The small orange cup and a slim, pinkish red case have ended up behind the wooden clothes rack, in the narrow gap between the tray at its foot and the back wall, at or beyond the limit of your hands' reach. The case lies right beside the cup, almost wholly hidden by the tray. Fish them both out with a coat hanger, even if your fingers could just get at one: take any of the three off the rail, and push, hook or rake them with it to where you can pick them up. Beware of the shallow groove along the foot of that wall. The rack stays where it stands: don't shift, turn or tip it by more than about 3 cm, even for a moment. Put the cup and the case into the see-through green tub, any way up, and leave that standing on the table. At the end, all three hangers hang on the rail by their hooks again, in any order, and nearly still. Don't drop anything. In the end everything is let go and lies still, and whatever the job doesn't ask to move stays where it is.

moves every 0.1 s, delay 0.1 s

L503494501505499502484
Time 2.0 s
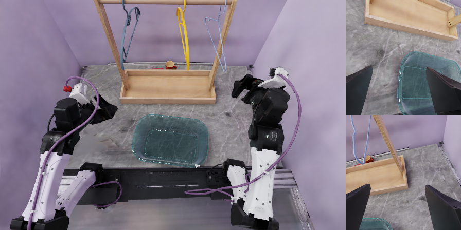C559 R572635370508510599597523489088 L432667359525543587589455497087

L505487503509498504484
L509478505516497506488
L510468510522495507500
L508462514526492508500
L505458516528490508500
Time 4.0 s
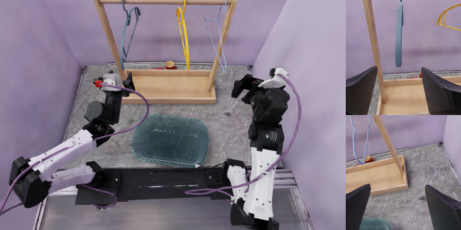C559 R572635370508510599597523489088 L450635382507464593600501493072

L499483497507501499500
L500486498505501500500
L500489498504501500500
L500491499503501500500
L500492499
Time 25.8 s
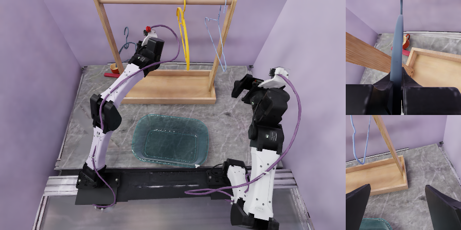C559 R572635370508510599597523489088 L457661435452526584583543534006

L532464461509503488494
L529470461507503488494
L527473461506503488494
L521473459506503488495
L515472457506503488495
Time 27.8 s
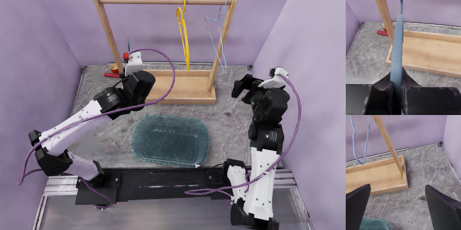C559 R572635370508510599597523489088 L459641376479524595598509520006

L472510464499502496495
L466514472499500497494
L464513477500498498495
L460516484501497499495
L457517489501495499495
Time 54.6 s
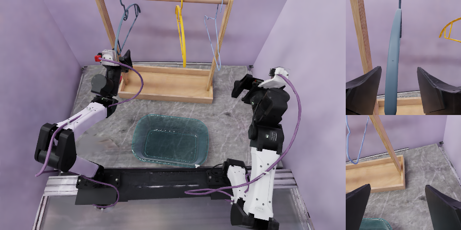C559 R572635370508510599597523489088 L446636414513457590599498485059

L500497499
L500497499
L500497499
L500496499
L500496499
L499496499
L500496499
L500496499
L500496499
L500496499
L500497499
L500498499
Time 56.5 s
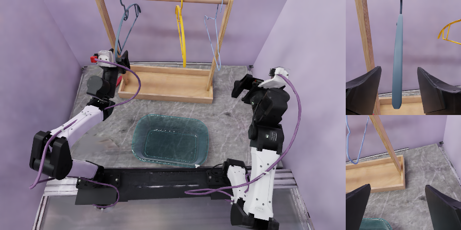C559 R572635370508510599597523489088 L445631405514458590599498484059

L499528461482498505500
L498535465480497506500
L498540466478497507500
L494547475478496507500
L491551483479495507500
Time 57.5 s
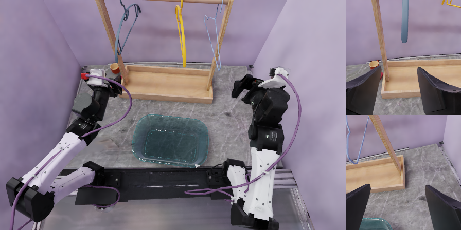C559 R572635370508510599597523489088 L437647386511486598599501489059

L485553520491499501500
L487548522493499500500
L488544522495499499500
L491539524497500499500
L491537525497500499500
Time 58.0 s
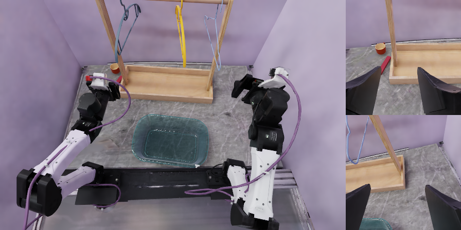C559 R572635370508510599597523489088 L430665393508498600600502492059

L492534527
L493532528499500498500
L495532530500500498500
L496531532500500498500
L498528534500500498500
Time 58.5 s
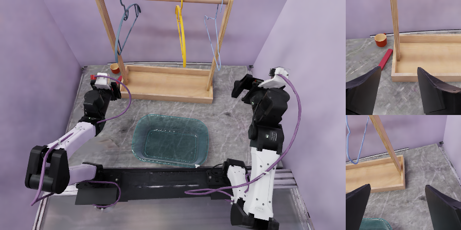C559 R572635370508510599597523489088 L428679403507505600600502493059

L498525536
L499518538503500498500
L499511541505500498500
L498510541505499498500
L498511541505499499500
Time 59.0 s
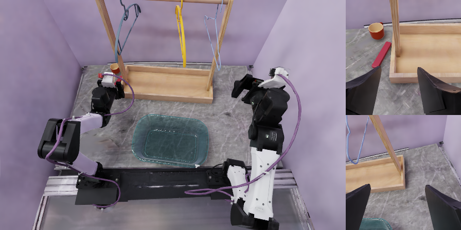C559 R572635370508510599597523489088 L427693416508511599600501492059

L498515540504499499500
L497518540503499499500
L497517539503499499500
L497515538503499499500
L498511537504499499500
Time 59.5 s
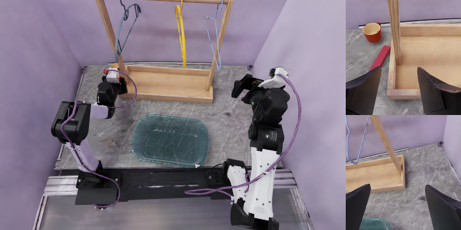C559 R572635370508510599597523489088 L427703429507513599600501493059

L498508536504500499500
L499506533504499499500
L498505529503499499500
L498505523
L498505520
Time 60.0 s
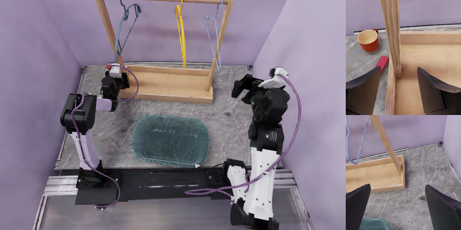C559 R572635370508510599597523489088 L428705441508511599600501492059

L498508516
L497509514
L497511513
L497511510
L497512511
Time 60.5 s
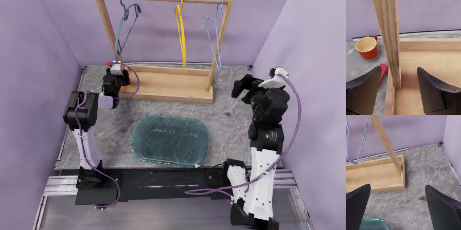C559 R572635370508510599597523489088 L429704445508509599600501492059

L497513510
L497513510
L497513507
L496511505
L496510504
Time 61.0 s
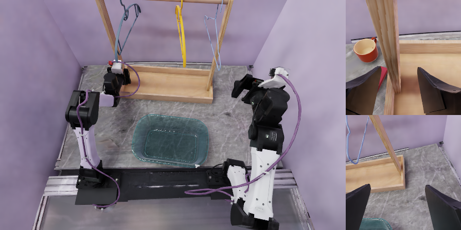C559 R572635370508510599597523489088 L429705447508509599600501492059

L496510504
L496510503
L496510503
L496509503
L497505502
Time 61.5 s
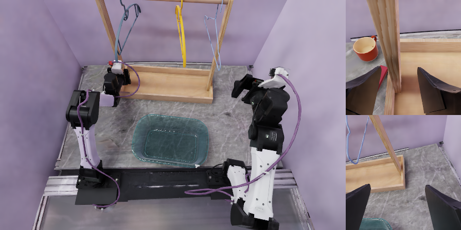C559 R572635370508510599597523489088 L428708448507511599600501493059

hold
L500496501
L501496501
L501496500
L501497500
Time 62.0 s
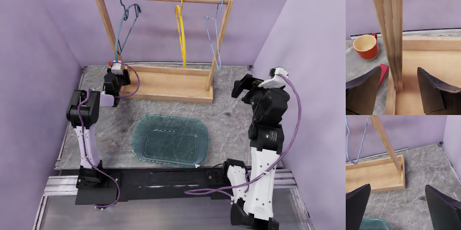C559 R572635370508510599597523489088 L428708448507511599600500493059

L500498500
L500498500
L500498500
L501498500
L500498500
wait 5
L501500499500500500460
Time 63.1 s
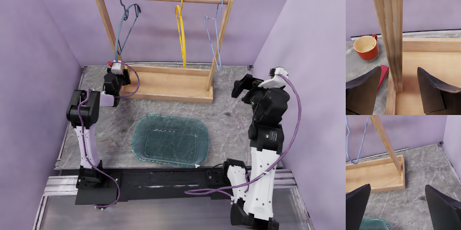C559 R572635370508510599597523489088 L428708448507510599600500493059

L500500499500500500460
L500500499500500500460
L500500499500500500484
L502500499500501500488
L501500499500501500491
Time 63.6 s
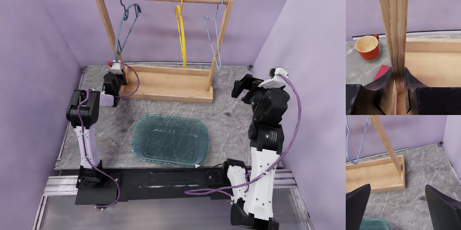C559 R572635370508510599597523489088 L427708448506510599600500494015

L500500499500501500491
L501500499500501500491
hold
L502500499
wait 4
L502501496500500500490
L502501492500499500490
L502501487500497500490
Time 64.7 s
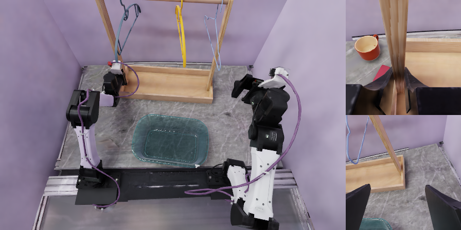C559 R572635370508510599597523489088 L427708448506509599600500494015

L503501483499496500490
L504501481499496500490
L506501482498496501490
L506501484498496501490
L507501486498496501490
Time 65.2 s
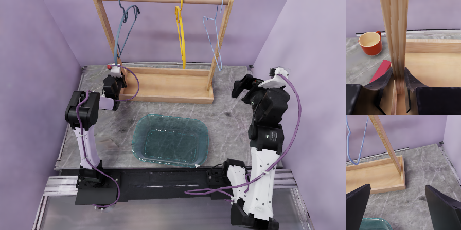C559 R572635370508510599597523489088 L427708443503508600600500497015

L507501487498497500490
L507502487498497500490
L507502488498497500490
L507501489498497501490
L507501491498498501490
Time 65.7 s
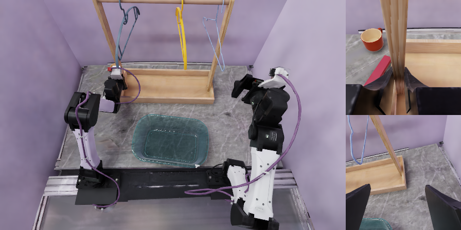C559 R572635370508510599597523489088 L427708440500508600600500500015

L507501493498498501490
L506501495
L506501495
L507501495
L507501495
L506501496
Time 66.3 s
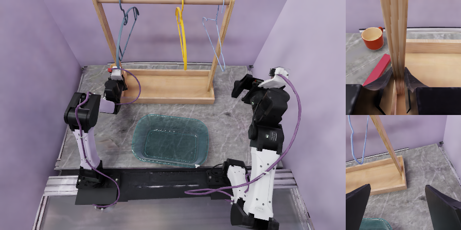C559 R572635370508510599597523489088 L428708439499508600600500501015

L505501498
L503501500
hold
hold
hold
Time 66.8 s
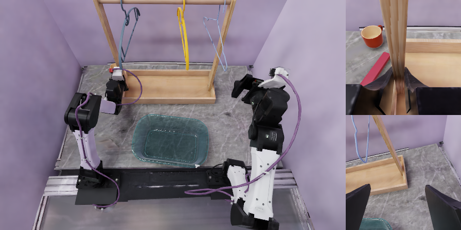C559 R572635370508510599597523489088 L429708438498509600600500502015

hold
hold
hold
hold
hold
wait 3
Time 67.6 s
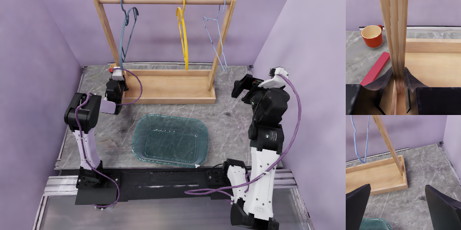C559 R572635370508510599597523489088 L429708438498509600600500502015

L500501501499501500531
L501501501499501500531
L500500500500500500528
L494495502503498499500
L489492503504497498500
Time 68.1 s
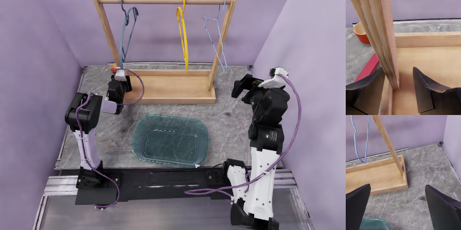C559 R572635370508510599597523489088 L432710437501513599600503498045

L490492503504497498500
L491492503504497498500
L493493502504498498500
L494495502503498498500
L495497501
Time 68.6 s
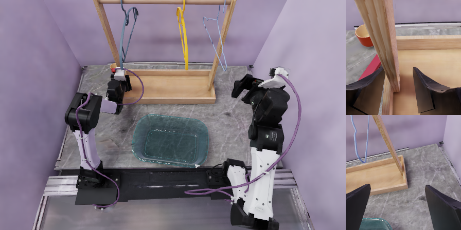C559 R572635370508510599597523489088 L431708438500510600600502499045

L498501500
L500503499
L500504499
L500504499
L500504499
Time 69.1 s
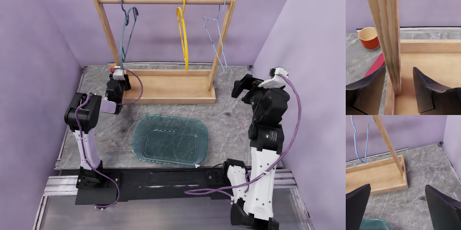C559 R572635370508510599597523489088 L430707438500509600600501500045

L500504499
L500504499
L500504499
L500504499
L500503499
L500503499
L500504499
L500504499
L500503499
L500503499
L500503499
L500503499
L500503499
L500503499
L500503499
L500503499
L500503499
L500502490
L500501482
L500498470
L500484465503500500500
L494469470506502499525
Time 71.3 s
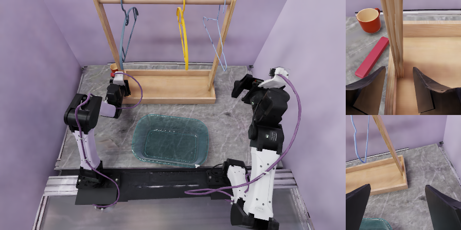C559 R572635370508510599597523489088 L428716429499519598600502501045

L490463477508504499525
L479465489505509499518
L469473496502513500500
L461479500498515501500
L464486498495518502500
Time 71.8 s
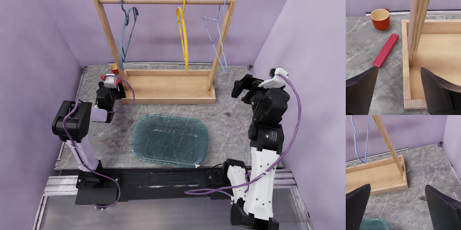C559 R572635370508510599597523489088 L416708423502517599600500498070

L472487499494522502500
L476483502495524502500
L479481504496524503500
L482482503495524503500
L489487504494524503500
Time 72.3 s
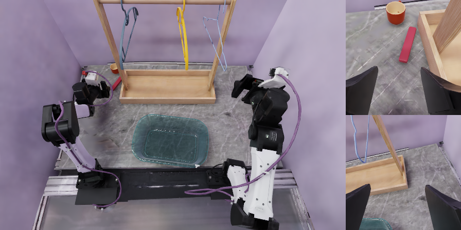C559 R572635370508510599597523489088 L400707423518526595598500481070

L493492504493523503500
L498501506492522503500
L501511506490522503500
L506516508489521503500
L509516509489520504500
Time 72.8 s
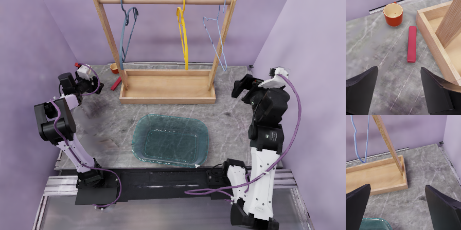C559 R572635370508510599597523489088 L395705427535535587593502462070

L514514512490519504500
L519515513490519504500
L525517515490519504500
L532519516489519504500
L538518515490519504500
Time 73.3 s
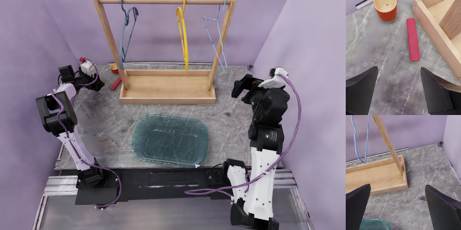C559 R572635370508510599597523489088 L396710435544547576586503448070

L536516513491518503500
L529513509492515503500
L522510506493512502500
L519508504494510501500
L518507504495509501500
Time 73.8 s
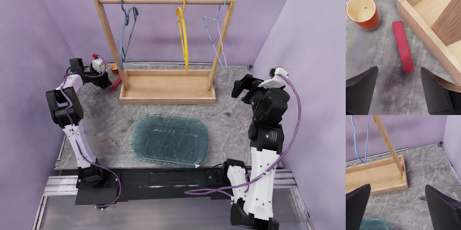C559 R572635370508510599597523489088 L404715441552556565577501437070

L517506504496508501500
L516504504497508501500
L515504503497507501500
L514503504497507501500
L514503504497507501500
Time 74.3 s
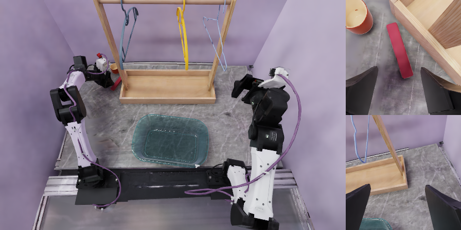C559 R572635370508510599597523489088 L406717443554559560574500433070

L513503503498506500500
L512502500498505500500
L510501498499504499500
L509499499500503499500
L508498501500503499500
